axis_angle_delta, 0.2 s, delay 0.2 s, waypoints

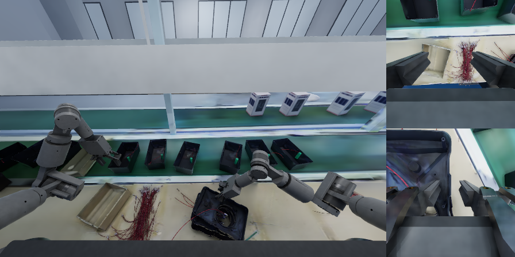R 422 -139 144, 17 31 -94, 88 -47 0, 38. L 505 459 321, 2 -3 -100, -2 -100 3, 74. Base. Camera 105 1 901, 77 1 -64, 0 -100 -1

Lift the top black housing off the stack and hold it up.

right position: 0.0 0.2 -0.4; gripper: 0.0
left position: 0.0 0.0 0.0
base: 0.0 0.1 0.0
